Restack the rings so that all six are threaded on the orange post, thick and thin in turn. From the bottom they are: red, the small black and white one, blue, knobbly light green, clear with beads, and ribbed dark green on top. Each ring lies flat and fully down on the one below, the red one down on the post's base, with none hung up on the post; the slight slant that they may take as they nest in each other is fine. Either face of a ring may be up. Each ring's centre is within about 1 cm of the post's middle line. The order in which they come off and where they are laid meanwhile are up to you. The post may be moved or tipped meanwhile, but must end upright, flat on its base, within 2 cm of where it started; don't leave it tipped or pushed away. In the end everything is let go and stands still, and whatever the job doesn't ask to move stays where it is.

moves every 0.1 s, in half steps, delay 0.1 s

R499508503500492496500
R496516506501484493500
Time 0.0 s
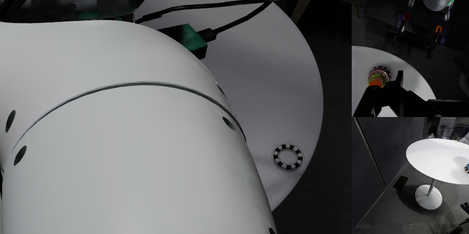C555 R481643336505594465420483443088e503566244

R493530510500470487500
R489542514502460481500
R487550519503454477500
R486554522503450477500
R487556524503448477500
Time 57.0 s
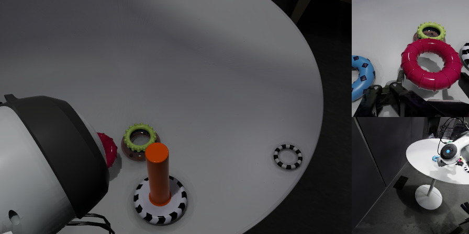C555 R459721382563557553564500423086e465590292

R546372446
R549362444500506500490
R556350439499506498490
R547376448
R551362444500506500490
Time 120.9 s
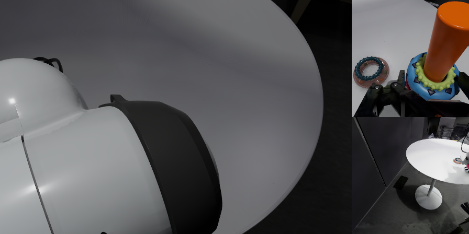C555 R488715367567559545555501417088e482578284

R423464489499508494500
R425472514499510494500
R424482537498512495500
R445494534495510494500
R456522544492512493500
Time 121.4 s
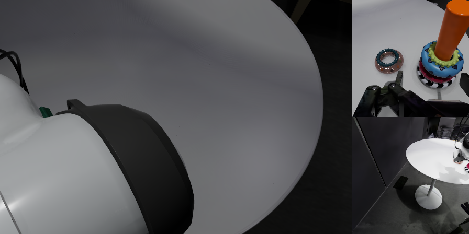C555 R473709368568558544552504414088e478578283

R466546555492514493500
R466560566492514493500
R476556553492512493500
R487564554492512493500
R499570555493512494500
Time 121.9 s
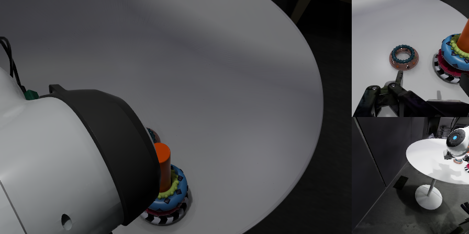C555 R468715378571558540547504412088e472586292

R507578563493512494500
R508566551493510494500
R514568549493510494500
R516566545494510496500
R518564544494510496500
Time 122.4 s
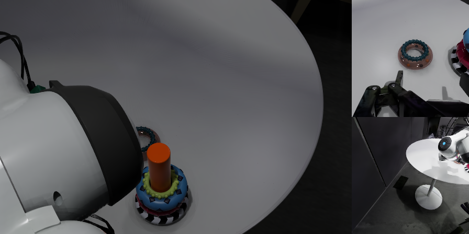C555 R468724387573557538544503410088e469595301

R518560540492508497500
R514550531492508497500
R515544524492506497500
R516538517492504497500
R518532511492504497500
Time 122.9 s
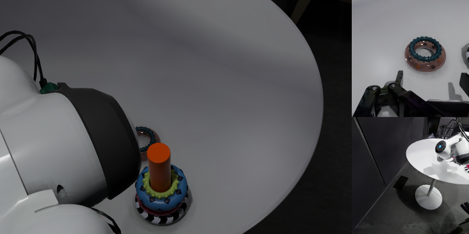C555 R471732394574557535541503409088e468603307

R519530507493502499500
R519530507493502499500
R519530507493502499500
R518530510493500499500
R514528507494500501500
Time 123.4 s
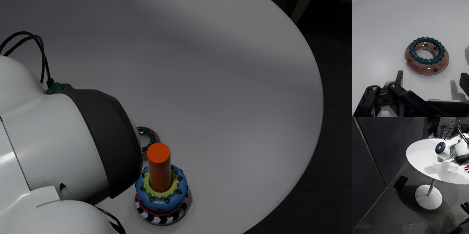C555 R474734395576556534539502408088e468605308

R510526507494500501500
R506522504494500501500
R503520503494498501500
R503520503494498501500
R503520503494498501500
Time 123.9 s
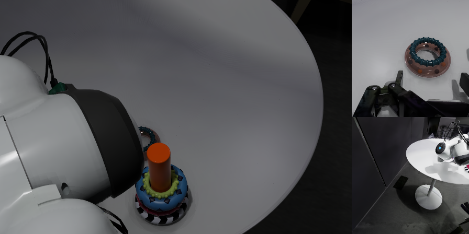C555 R475735395575556534539502408088e468606309

R503518503
R503514501
R498508501
R497502499
R495498498
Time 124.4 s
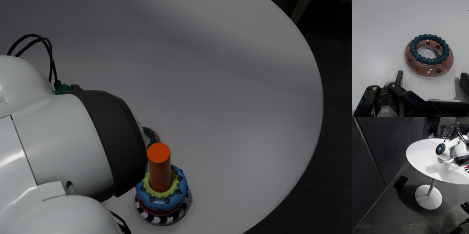C555 R475737396575558533540500408088e469608310

R497496497
R499496498
R503496497
R504496498
R504496498
R504496498
R503496497
R503496497
R517496503
R530494508
R539494513
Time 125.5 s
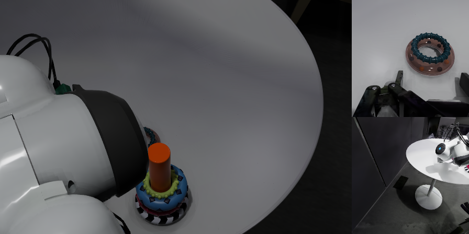C555 R475737396575558533540500408088e469608311

R542496514
R536498512
R527500510
R516500506
R511500504
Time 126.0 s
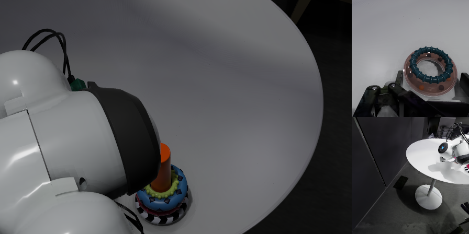C555 R483737399576556532539500408088e472608312

R504500500
hold
hold
hold
R500500500499498503460
R501500497500498500460
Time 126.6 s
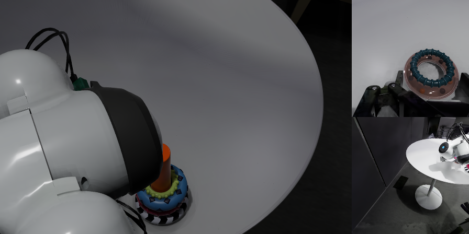C555 R483737400576557532539500408085e472608312

R501498497500500500460
R500498496500500500460
R499476489500500500460
R499454483500500500460
R498416481
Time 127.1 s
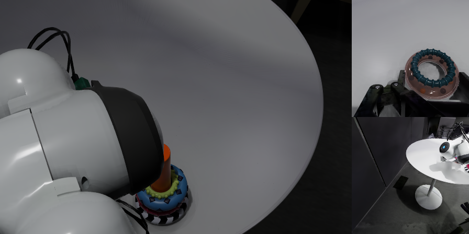C555 R484736399575557532540500408083e473606311

R493384481
R490360478500498500490
R485346472499498498490
R484342465499498498490
R483342462498498496490
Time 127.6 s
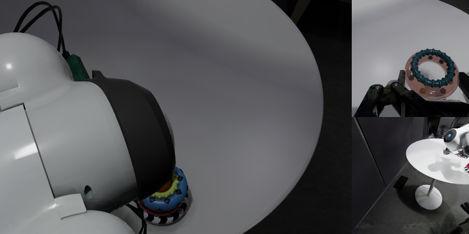C555 R482714399573558536543501410083e476593301

R484344459498498496490
R485344458498498496490
R493350446497496497490
R501352436497496497490
R520386418497494497490
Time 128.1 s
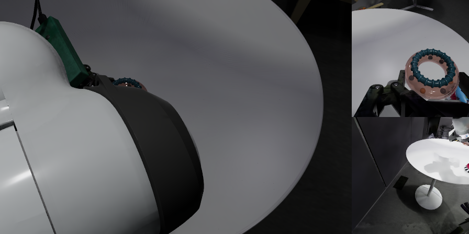C555 R479690395572558539547501412083e481580287

R534416405498494496490
R543446401498494496490
R547476401
R548494408500492500490
R548502417500492500490
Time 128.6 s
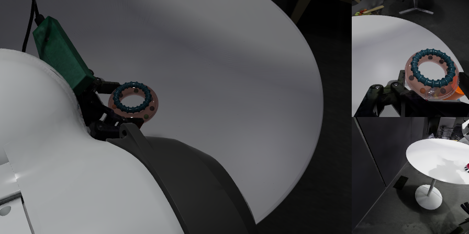C555 R485678378571557541551499414083e488570269

R539500445503494501490
R534506458505496502490
R526510470507498501490
R522514477507498501490
R519512485505500502490
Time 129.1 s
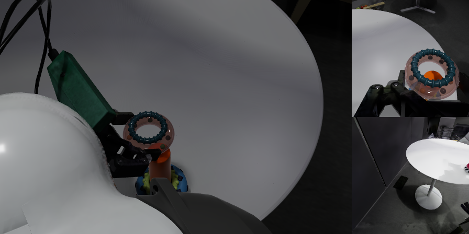C555 R491682368569558544555497416083e492567261

R515510493505500502490
R511506504507502501490
R507504510507502501490
R504506514507502501490
R502508514507502501490
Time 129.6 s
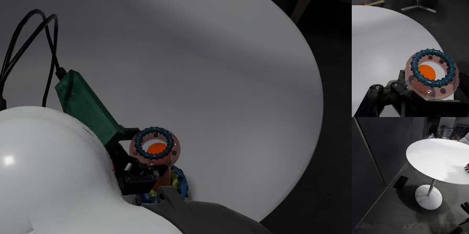C555 R493686364568558544556498417083e492567260

R503510516506502499490
R503510516504504500490
R502506519504504500490
R501502522504504500490
R499498522504504500490
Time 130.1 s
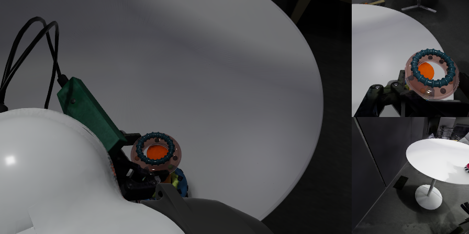C555 R493688363568558545556498417083e492567260

R500496524505504502490
R500496524507504501490
R500496524506504499490
R499496522
R496498520
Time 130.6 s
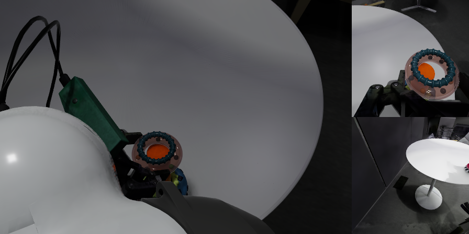C555 R494688364568558545555499417083e492567261

R495498513
R497498508
hold
R501496497
R502494495
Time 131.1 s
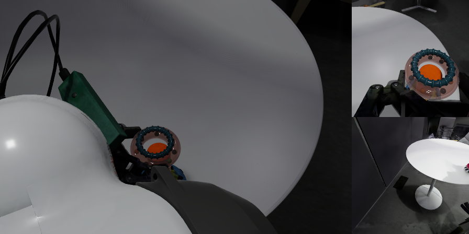C555 R493689367569557545555500416083e491568263

R502494495
R503496497
R503496497
R503498497
R501498497
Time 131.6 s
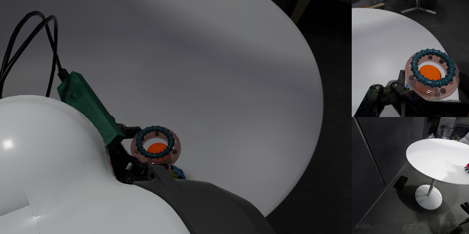C555 R493688366569557545554500416083e491568263

R501498497
R501498497
R504496498
R507494501
R507494501
R507494501
R504496500
R502496499
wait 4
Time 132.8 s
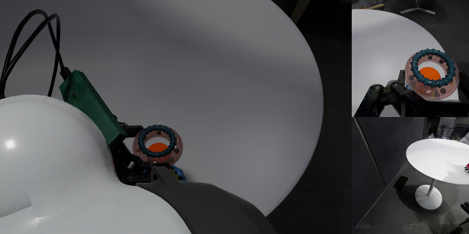C555 R494688367569556545554500416083e491568263

hold
R501512502
R501524506
R502538508
R500550509
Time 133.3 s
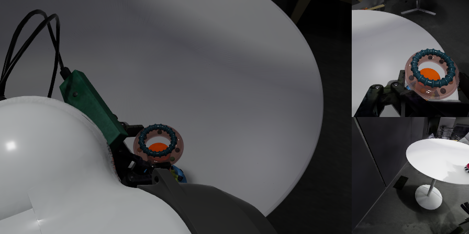C555 R495688367570556545555499416083e491568264

R495560509
R495566509
R492580510
R491588515
R491578515
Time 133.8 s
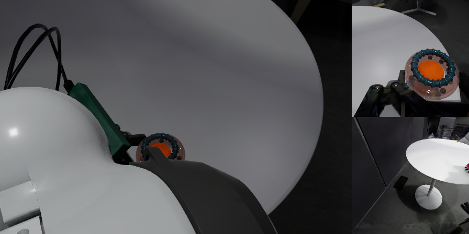C555 R495696366570555546556499417083e489570269

R490576518
R490568518
R490562516
R490552516
R491548513
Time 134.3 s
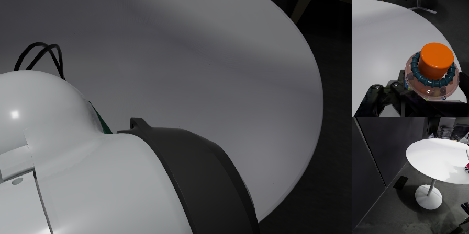C555 R495705366570556545555498417083e487573276

R490544511
R491542509
R491542509
R491542509
R491542509
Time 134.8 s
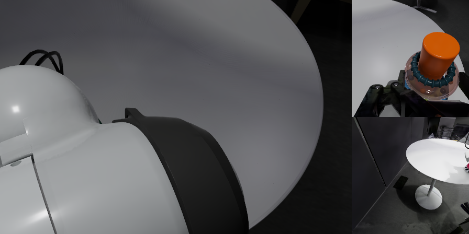C555 R495708366570556545555499417083e486574279

R491536509
R491532509
R491526509500502504514
R491524509500502504505
R491522509500502504505
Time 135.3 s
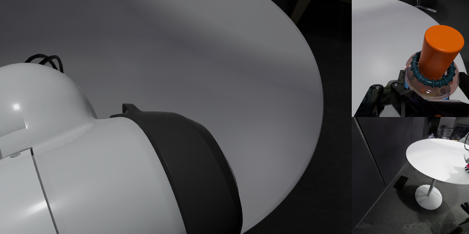C555 R495710366570556545555498417085e485575281

R491522509
R493520508
R494516507
R495510504
R496504502
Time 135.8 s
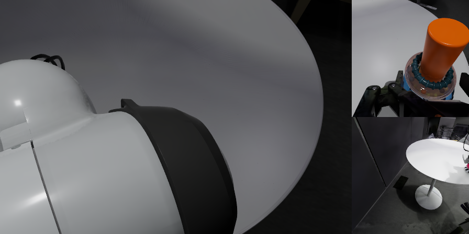C555 R494713367569557545555499416088e484576283

hold
R497496499
R499494498
R499496498
R501496497
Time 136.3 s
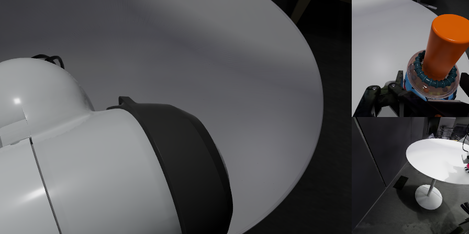C555 R493714367569557545555499416088e484577284

R501496497
R501496497
R501496497
R501496497
R488490488
R472486478
R450466463
R435446449
R425428437
R422416430
